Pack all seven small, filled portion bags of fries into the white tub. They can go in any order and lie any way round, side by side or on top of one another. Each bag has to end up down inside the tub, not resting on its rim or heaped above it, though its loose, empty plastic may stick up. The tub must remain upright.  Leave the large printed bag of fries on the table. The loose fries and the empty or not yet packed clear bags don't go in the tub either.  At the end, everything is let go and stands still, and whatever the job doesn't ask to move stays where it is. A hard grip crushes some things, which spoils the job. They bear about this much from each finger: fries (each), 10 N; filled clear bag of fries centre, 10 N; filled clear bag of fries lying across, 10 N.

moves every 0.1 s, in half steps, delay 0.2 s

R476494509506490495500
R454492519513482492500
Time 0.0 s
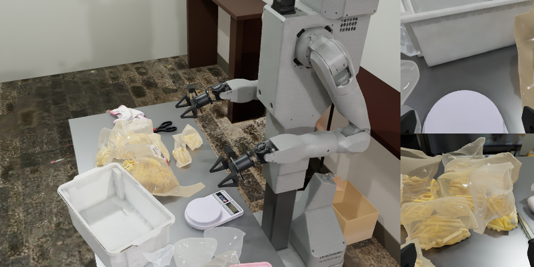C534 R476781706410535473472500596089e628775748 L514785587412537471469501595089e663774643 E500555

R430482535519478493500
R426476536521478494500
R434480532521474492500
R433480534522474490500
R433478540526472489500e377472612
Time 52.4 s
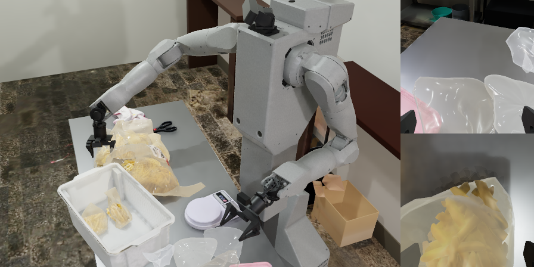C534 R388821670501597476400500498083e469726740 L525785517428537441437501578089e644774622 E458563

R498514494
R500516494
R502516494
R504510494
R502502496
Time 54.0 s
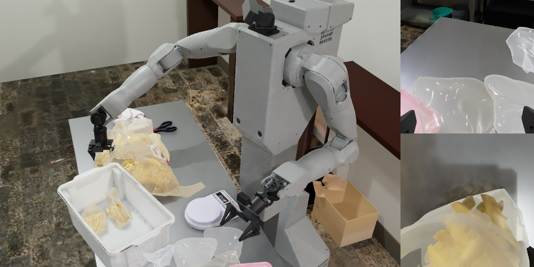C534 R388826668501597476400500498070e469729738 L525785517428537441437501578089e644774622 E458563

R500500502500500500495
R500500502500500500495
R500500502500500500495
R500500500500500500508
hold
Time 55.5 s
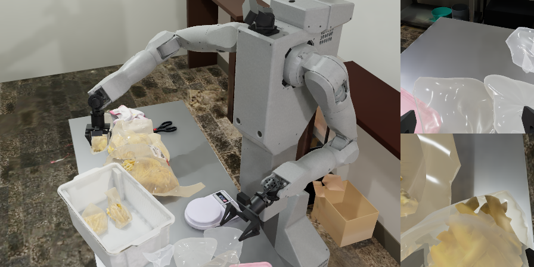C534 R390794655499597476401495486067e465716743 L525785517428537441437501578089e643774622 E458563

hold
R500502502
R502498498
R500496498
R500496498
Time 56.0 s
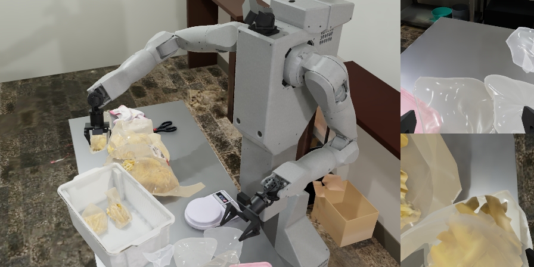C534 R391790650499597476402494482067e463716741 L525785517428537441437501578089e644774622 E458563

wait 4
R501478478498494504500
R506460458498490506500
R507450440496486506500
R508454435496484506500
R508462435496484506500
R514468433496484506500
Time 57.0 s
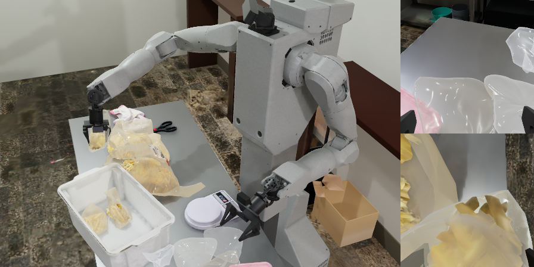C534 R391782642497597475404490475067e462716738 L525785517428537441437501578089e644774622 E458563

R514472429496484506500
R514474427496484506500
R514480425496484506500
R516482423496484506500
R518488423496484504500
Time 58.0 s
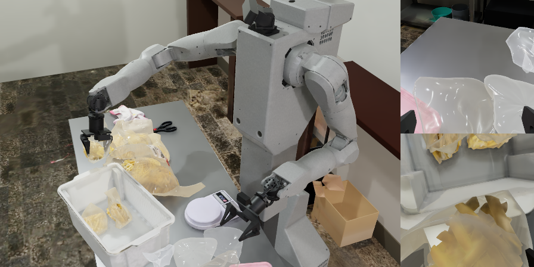C534 R398773608494595469415479451067e455725719 L525785517428537441437501578089e644774622 E458563

R516500425496490502500
R518500423496488504500
R518502423498488504500
R516504423498490502500e498528436
R516514425498494502500e502530434
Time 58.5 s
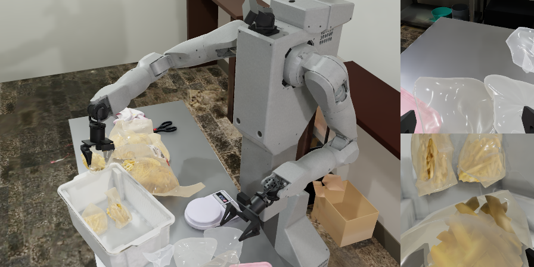C534 R402773592494594467420476445067e453729707 L525785517428537441437501578089e644774622 E458563

R516526427
R514538433
R508544437
R503554448
R500562458
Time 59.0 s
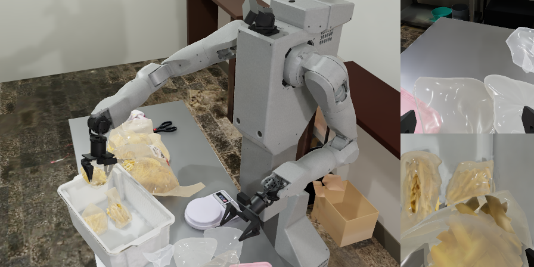C534 R405779576495594466423475442067e453735693 L525785517428537441437501578089e644774622 E458563

R496570470
R497574478
R497576484
R497580490
R502556496
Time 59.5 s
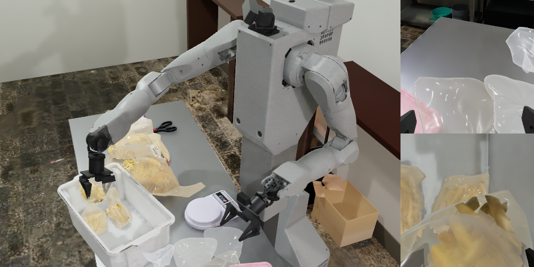C534 R402792568494594465423474442067e455740683 L525785517428537441437501578089e644774622 E458563

R502548496
R500544494
R494544494
R502534496
R502530498
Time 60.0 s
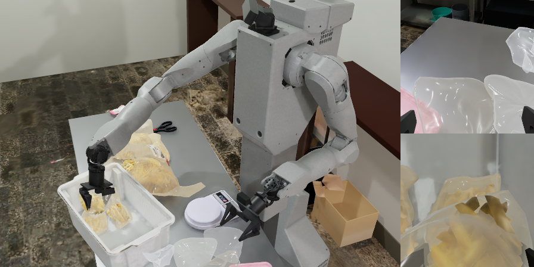C534 R401804567494594466422474442067e458743679 L525785517428537441437501578089e644774622 E458563

R502528498
R502528498
R504526500
R504524498
R504524498
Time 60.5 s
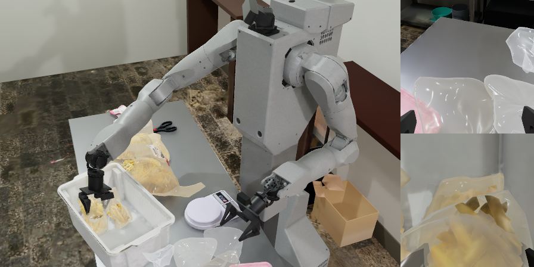C534 R400809566494594466422474442067e459745677 L525785517428537441437501578089e644774622 E458563

R502524498
R504520500
R504514500
R504510500
R506508500
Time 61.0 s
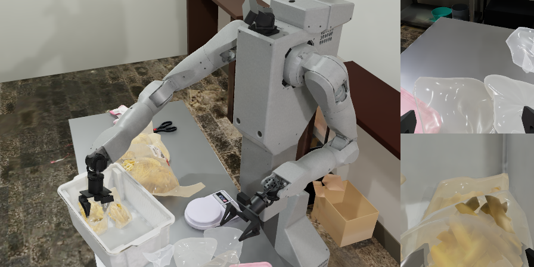C534 R400812566494594466422474442067e460745675 L525785517428537441437501578089e644774622 E458563

R506508502
R504508502
R502506502
R502504500
hold
hold
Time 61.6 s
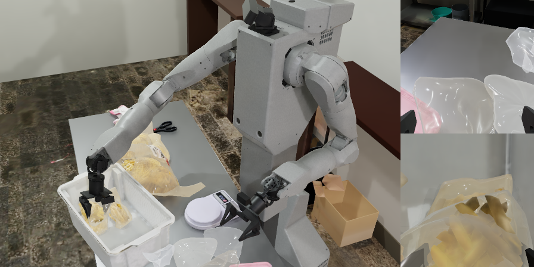C534 R400813566494594466423474442067e460746675 L525785517428537441437501578089e644774622 E458563

hold
hold
R500500500498498500514
R500500500500498500514
R500502502500500500509
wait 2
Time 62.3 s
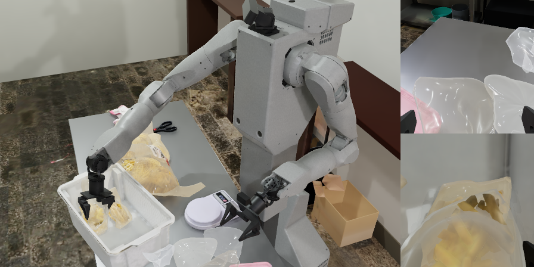C534 R400813565494594465423474442080e460746676 L525785517428537441437501578089e644774622 E458563

R502502504
R503466514502500496500
R505430524504500492500
R506400538505498486500
R491384555505500484500
R493398556505502486500
R501422554505502488500
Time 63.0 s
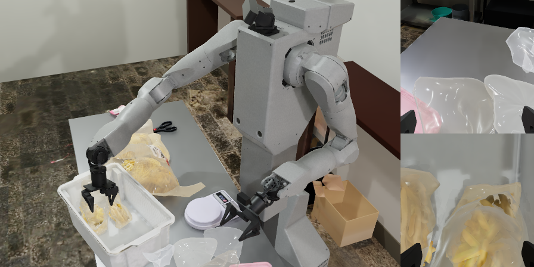C534 R406802570504595469423483439080e458743680 L525785517428537441437501578089e644774622 E458563

R513446553505500488500
R517458559505500488500
R519464561505500488500
R516468569505502490500
R518476571505502490500
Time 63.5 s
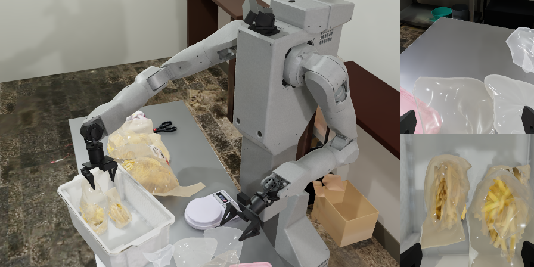C534 R408786582516595473422495438080e453736691 L525785517428537441437501578089e644774622 E458563

R522482573503500490500
R524490573504500492500
R526496575506502492500
R526498577506502494500
R526498575504500496500e508466576
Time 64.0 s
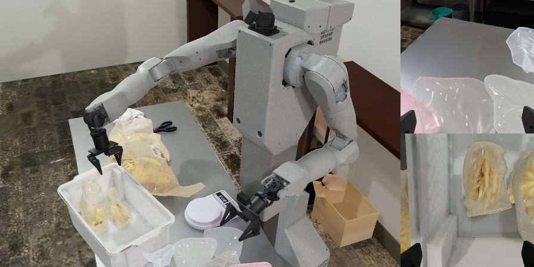C534 R414780598524594476421504438080e454732706 L525785517428537441437501578089e644774622 E458563

R526500575502502496500e508460578
R520498577504504496500
R520498577504504496500
R524502577504504496500
R528504577504504498500
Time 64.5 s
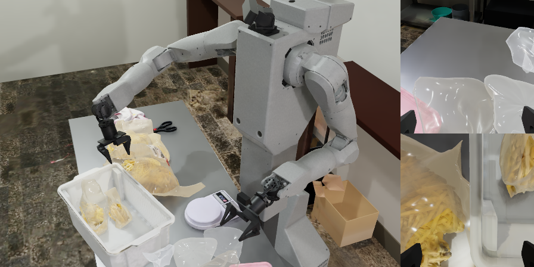C534 R421780615528593478421509439080e456725722 L525785517428537441437501578089e644774622 E458563

R526504577506506498500
R526502575506506498500
R524502575504506498500
R526504577504508500500
R526506579506508500500
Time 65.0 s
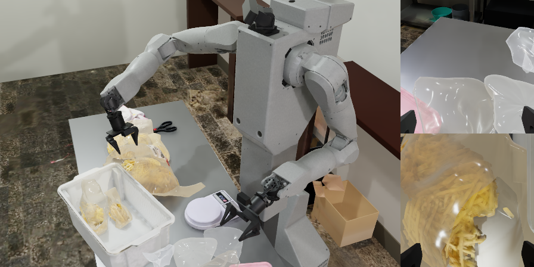C534 R427780631530593478419513443080e461716738 L525785517428537441437501578089e644774622 E458563

R528506579506506500500
R524506575504506502500
R526506577504506504500
R526504579504506504500
R526506579504506504500
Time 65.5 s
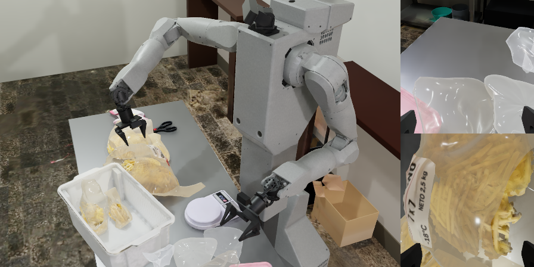C534 R433781647528594478415513448080e467701751 L525785517428537441437501578089e644774622 E458563

R526508579504506506500
R528512577504506506500
R530512574504506508500
R528518571503506510500
R530522566502504508500
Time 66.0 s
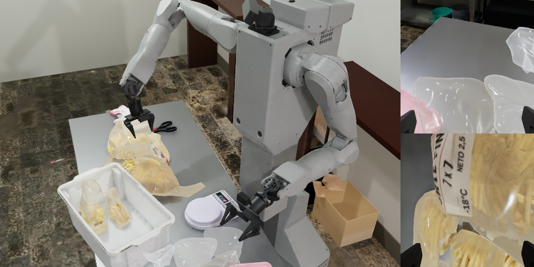C534 R439784664522595478412509453080e472680760 L525785517428537441437501578089e644774622 E458563

R527532561501502510500
R525540551501502512500
R520526531
R515528517e496496496
R508532508498500504500e494508494
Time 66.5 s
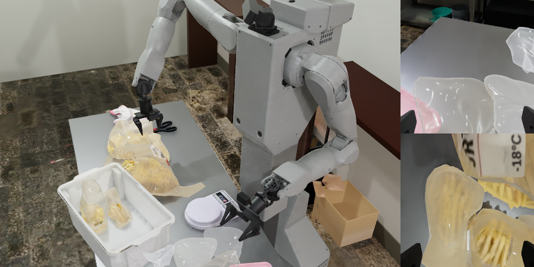C534 R446792678512597478410502457080e475667762 L525785517428537441437501578089e644774622 E458563

R515542513
R517532517
R508524500
R500520492
R500522494
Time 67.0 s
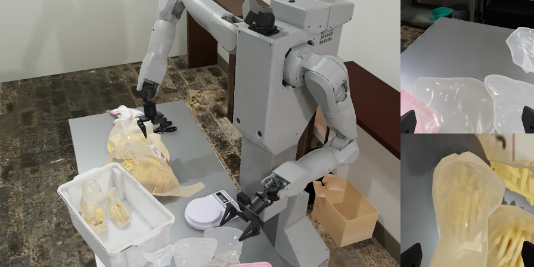C534 R448799682511597479410501457080e475668762 L525785517428537441437501578089e644774622 E458563

R504518496
R504516496
R502516496
R502518498
R502516498
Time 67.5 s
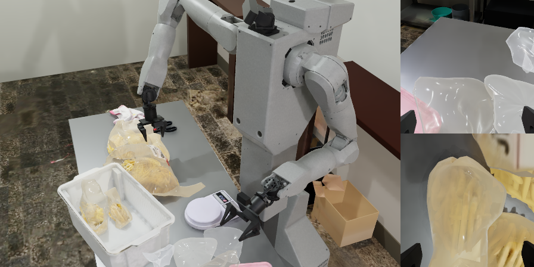C534 R449803680511597478410500456080e474672762 L525785517428537441437501578089e644774622 E458563

R502510498
R500504500
hold
hold
R508522496500504500510
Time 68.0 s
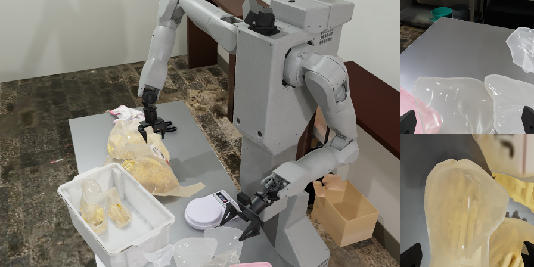C534 R449805680511597478410500456080e474675762 L525785517428537441437501578089e644774622 E458563

R516544491500506500510
R525560487500506500506
R529560484500506498500
R517538489
R508532492
R504532492
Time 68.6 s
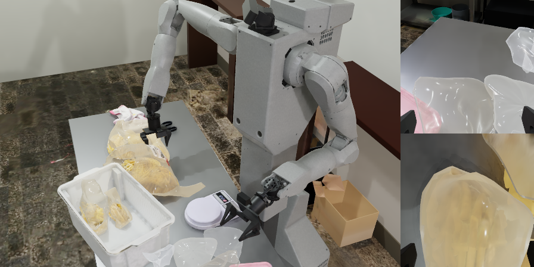C534 R452815678509597477408500461089e473684761 L525785517428537441437501578089e644774622 E458563

R502534494
R506528492
R510522491
R504518496
R502516498
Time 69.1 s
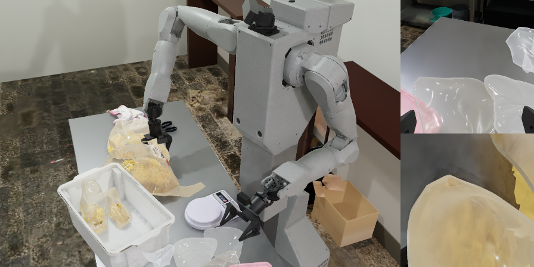C534 R453822676509597477408500461089e474691760 L525785517428537441437501578089e644774622 E458563

R502516496
R504516496
R504516496
R504510498
R502506500
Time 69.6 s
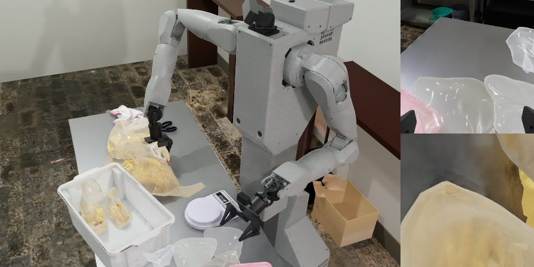C534 R453825675509597477408499461089e474695760 L525785517428537441437501578089e644774622 E458563

hold
hold
R500500498500500500495
R500500500500500500495
R500500500500500500495
R500500500500500500495
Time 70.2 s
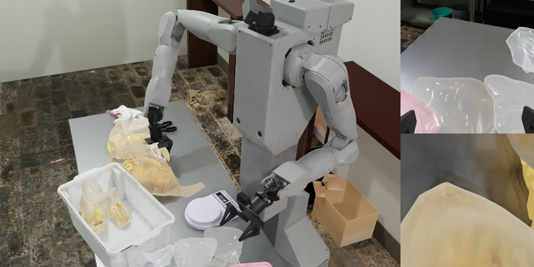C534 R453826675509597477408500461086e474696760 L525785517428537441437501578089e644774622 E458563

R500500500500500500495
R500500500500500500495
R500500500500500500495
R500500500500500500495
R500500500500500500495
